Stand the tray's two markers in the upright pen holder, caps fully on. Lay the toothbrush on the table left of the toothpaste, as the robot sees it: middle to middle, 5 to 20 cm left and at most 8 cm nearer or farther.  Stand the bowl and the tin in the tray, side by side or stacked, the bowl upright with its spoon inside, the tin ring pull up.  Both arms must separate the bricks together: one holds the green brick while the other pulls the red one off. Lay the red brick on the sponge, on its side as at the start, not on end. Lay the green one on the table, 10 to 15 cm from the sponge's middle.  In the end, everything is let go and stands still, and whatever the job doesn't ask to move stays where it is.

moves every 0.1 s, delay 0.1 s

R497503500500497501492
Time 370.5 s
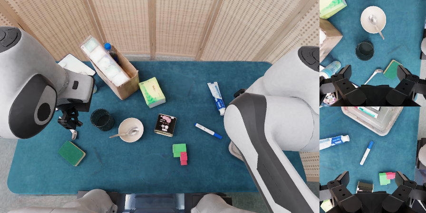C569 R568640293500600499496499400085e562552176 L442635299499600501495501400085e437553179

R495507499500494502492
R487516499500485504493
R480526498500478507500
R471539497499469510500
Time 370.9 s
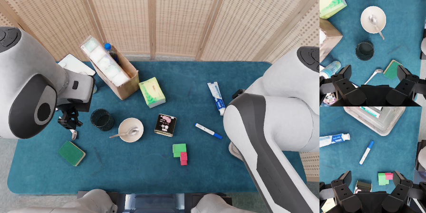C569 R567640293500600499504499400077e563552177 L442635299499600501495501400085e437553179

R465549496497463513500
R461555495495459514500
R460557496493457514500
R460557497492457513500
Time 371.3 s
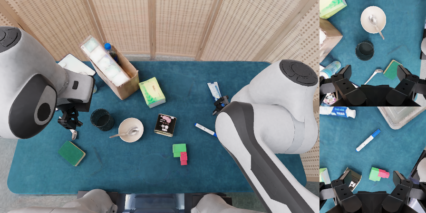C569 R558651291490599495540500408077e568550181 L442635299499600501495501400085e437553179

R461556498491457512500
R462556498489457510500
R462556499488457509500
R463554501487457507500
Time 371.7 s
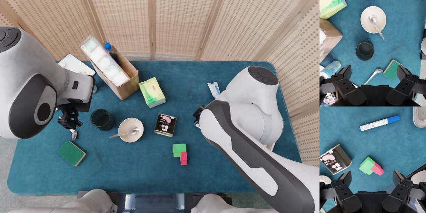C569 R547666289484597482576500435077e571546197 L442635299499600501495501400085e437553179

R463554503487457506500
R466552505487460505500
R468550505487463504500
R473543505489469502500
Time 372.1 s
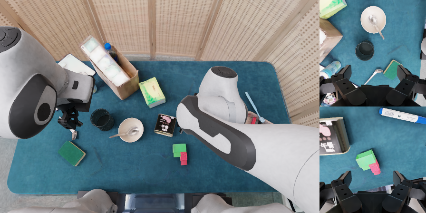C569 R537679287491593465596500473077e565545218 L442635299499600501495501400085e437553179

R477536504490474501500
R481527503492481501500
R486519502493486501500
R490513501494490501500
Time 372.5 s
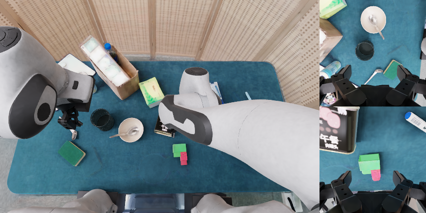C569 R531688288500590457600499498077e556547233 L442635299499600501495501400085e437553179

R492510500495492501500
R495507499496494501500
R496506499497496500500
R497505498497497500500
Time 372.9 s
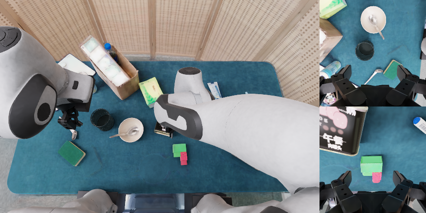C569 R530690288502589455600500505077e554549236 L442635299499600501495501400085e437553179

R497504498497498500500
R498504499497498500500
R498504499497498500500
R498504499
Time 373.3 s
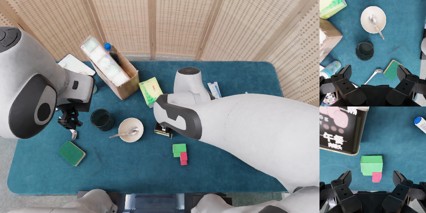C569 R530690288503589455600500506077e553549237 L442635299499600501495501400085e437553179

R498504500
R498503500
hold
hold
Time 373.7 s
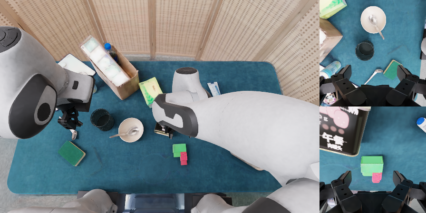C569 R529692288504588453600500507077e552550238 L442635299499600501495501400085e437553179

hold
R500498499
R500498499
R500498499
R500498499
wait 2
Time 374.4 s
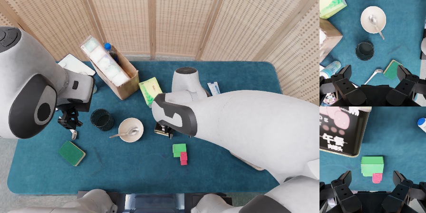C569 R529692288504588453600500507077e552550239 L442635299499600501495501400085e437553179

hold
R501498499
R501498499
R501498499
R501498499
R501498499
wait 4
R501501498
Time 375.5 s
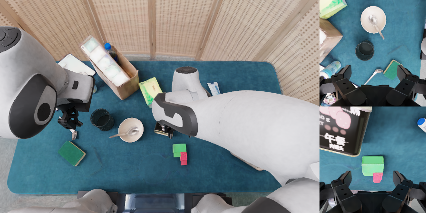C569 R529691288503588453600500507077e552550238 L442635299499600501495501400085e437553179

R501501498
hold
hold
hold
hold
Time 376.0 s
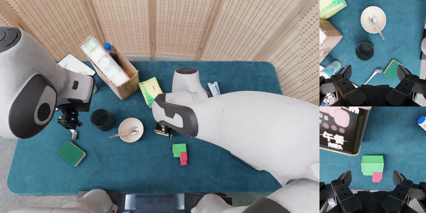C569 R529691288503588453600500507077e552549238 L442635299499600501495501400085e437553179

hold
R501511495
R501521489
R502533483
R502542479
R500543481
R499542484
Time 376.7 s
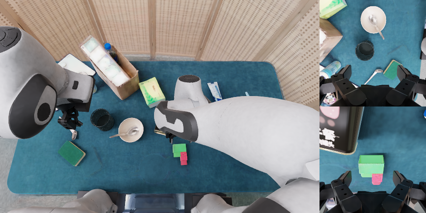C569 R530697282502588453600501506077e552550239 L442635299499600501495501400085e437553179

R497535490
R496529495
R496523498
R496520500
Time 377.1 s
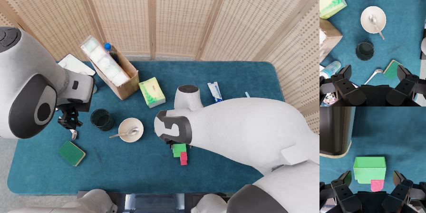C569 R531704278502588453600501506077e550551242 L442635299499600501495501400085e437553179

R496516501
R496514501
R496513501
R496512502
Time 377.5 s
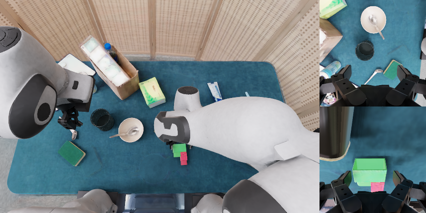C569 R531706278502588453600501506077e549552243 L442635299499600501495501400085e437553179

R496512502
R496512502
R496511501
R497509502
R498505503
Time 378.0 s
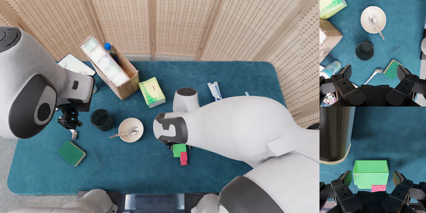C569 R530708277503588453600500506077e548553245 L442635299499600501495501400085e437553179

R498501505
R498499505
R499497503
R500497501
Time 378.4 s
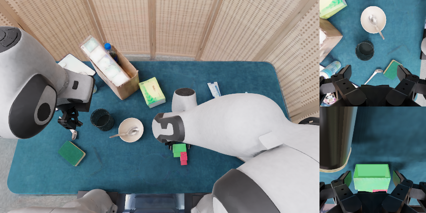C569 R530710278503588453600500507077e547554247 L442635299499600501495501400085e437553179

R501498499
R501498498
R501498498
R501498498
R501498498
R501498499
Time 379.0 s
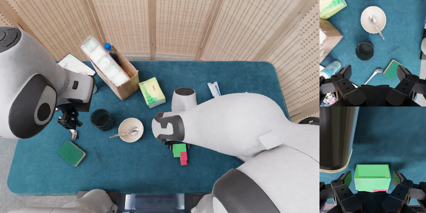C569 R530709278503588453600500507077e547554247 L442635299499600501495501400085e437553179

R501498500
hold
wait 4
R500498500501501500460
R500498500501501500460
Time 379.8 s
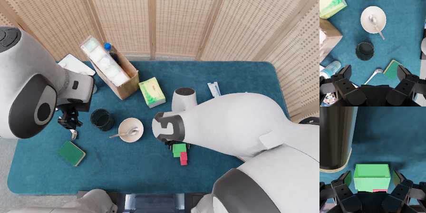C569 R530709278503588453600500507076e547554247 L442635299499600501495501400085e437553179

R500498500501500500460
R500498500501500500460
R500499499500500500460
R500500498500500500460
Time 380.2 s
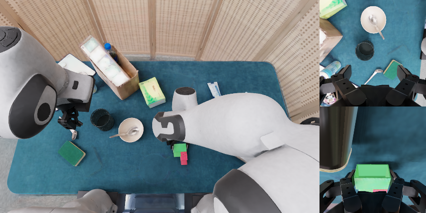C569 R530709279503588453600500506057e547554247 L442635299499600501495501400085e437553179

R500500498500500500460
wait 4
R500487498
R500475498
R492455504500510500490
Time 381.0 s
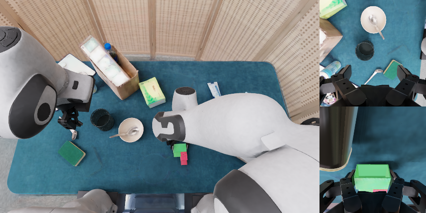C569 R530708278503588453600500507057e548553245 L442635299499600501495501400085e437553179

R485440510501520499490
R476439517502533499490
R468444523502541499490
R465456526501545499490
